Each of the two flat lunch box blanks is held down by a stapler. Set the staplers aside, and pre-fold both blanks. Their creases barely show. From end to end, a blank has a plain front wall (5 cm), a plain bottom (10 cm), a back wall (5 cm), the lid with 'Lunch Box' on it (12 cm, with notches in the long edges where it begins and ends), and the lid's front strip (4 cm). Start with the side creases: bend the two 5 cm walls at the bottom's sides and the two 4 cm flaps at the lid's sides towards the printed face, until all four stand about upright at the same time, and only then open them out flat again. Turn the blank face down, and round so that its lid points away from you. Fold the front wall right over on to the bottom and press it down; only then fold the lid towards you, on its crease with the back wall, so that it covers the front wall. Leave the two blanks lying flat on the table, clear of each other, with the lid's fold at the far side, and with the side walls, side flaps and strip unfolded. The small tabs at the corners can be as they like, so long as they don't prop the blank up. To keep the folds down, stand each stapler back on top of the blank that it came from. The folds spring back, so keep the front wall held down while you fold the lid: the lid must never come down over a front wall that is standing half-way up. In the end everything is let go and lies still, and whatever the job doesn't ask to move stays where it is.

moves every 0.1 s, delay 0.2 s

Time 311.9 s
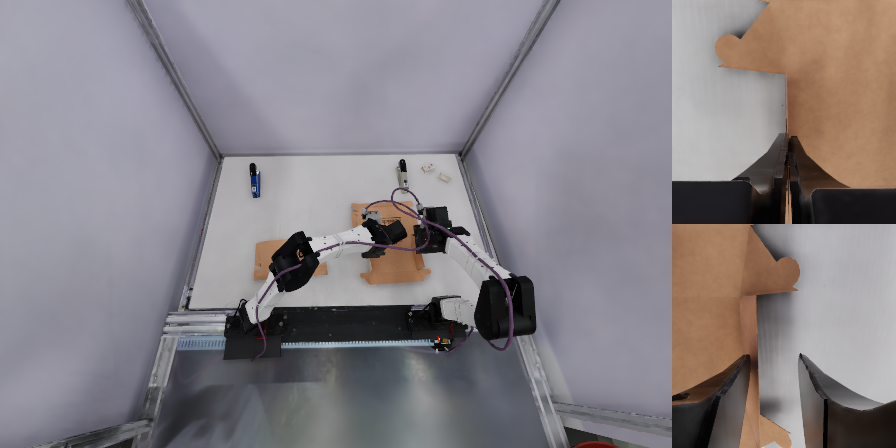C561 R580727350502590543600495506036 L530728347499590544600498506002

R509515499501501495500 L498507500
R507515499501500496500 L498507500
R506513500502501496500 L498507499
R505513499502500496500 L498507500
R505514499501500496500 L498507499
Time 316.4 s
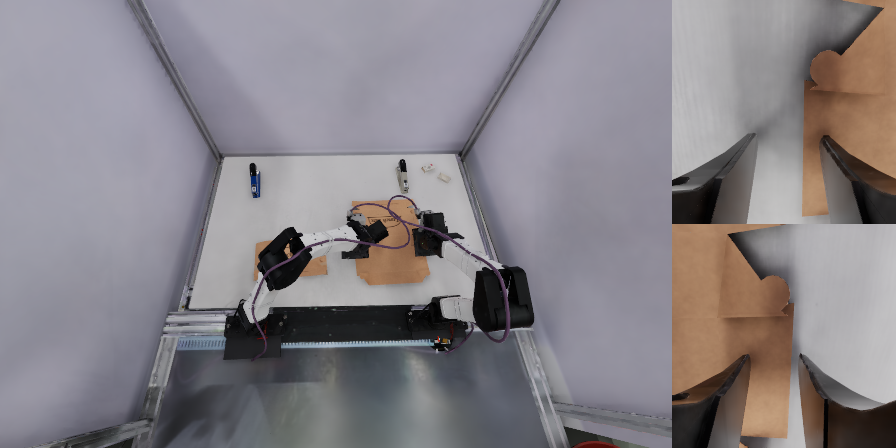C561 R583735352507588546599488507036 L515735348493591541600505505044

R504504493497501498500 L503502504503500501500
R504504493497501498500 L503504504503500501500
R504504493497501498500 L503504504503500501500
R504504493497501498500 L503504504503500501500
R504504493497501498500 L503504504503500501500
R504504493497501498500 L503504504503500501500
R504504493497501498500 L503504504
R504504493497501498500 L503504504
R503504493497501498500 L503504504
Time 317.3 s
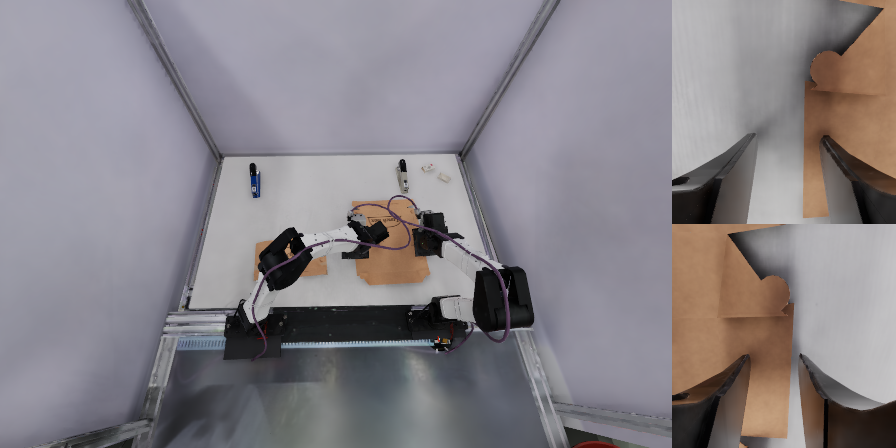C561 R583735352507588546599488506036 L515735348492590542600506505044

R504504493497501498500 L503504504
R503504493497501498500 L503489503
R504504493497501498500 L503474504
R504504493497501498500 L503474504
R503497496497501498500 L501461503
R503490498497501498500 L497452502
R501483502497501498500 L482453499503504499500
R497476505497500498500 L470453498504509499500
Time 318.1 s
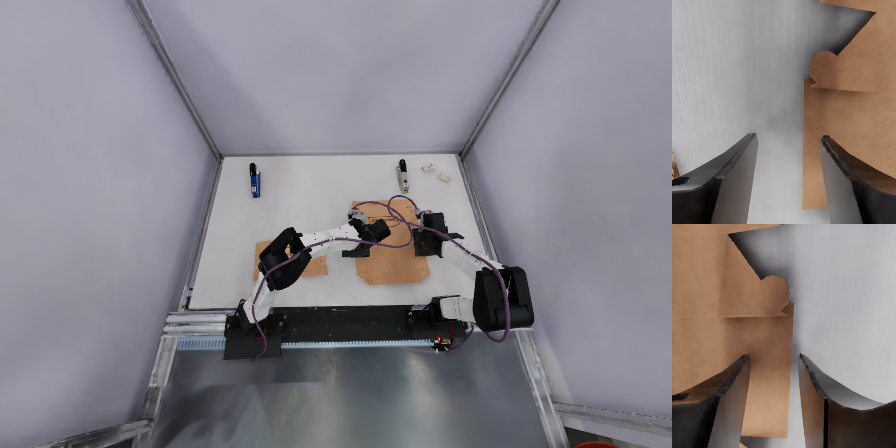C561 R583735352507588546599488506036 L515733349491590542600507505044

R494476510 L471458497504510498500
R483477516504499499500 L469464500505511497500
R475482518506499497500 L470473503505512496500
R468483521507499496500 L462481499504513497500
R462480528510500495500 L462479499504514496500
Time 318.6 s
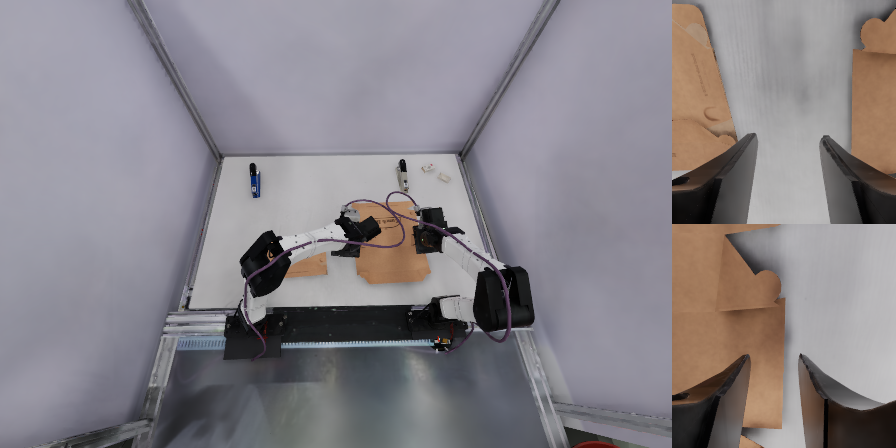C561 R583731352511589543598484507036 L505723346492590543599511497044

R461477532512502495500 L467476501505515494500
R458477534514503494500 L469476501505516493500
R470479528512505497500 L483480503505513493500
R470479529513505497500 L482482502504513494506
R468478531513505497500 L481483501504514494506
